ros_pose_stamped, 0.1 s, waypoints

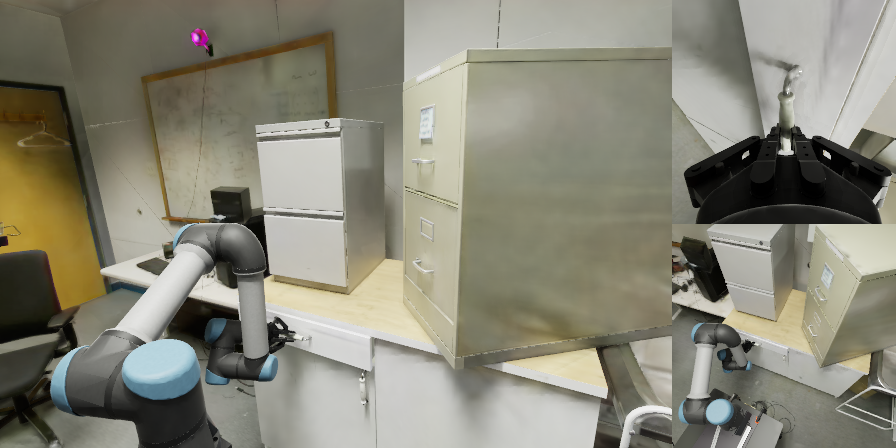R 542 189 -84, 82 -39 -42, 47 2 88, 12. Camera -253 -555 592, 81 53 -24, 54 -84 -5
pose: {position: {x: 0.5422, y: 0.1887, z: -0.0835}, orientation: {x: 0.661, y: 0.525, z: 0.236, w: 0.482}}
gripper: {position: 0.0115}

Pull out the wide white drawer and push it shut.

pose: {position: {x: 0.5532, y: 0.1878, z: -0.0835}, orientation: {x: 0.661, y: 0.524, z: 0.235, w: 0.482}}
gripper: {position: 0.0000}
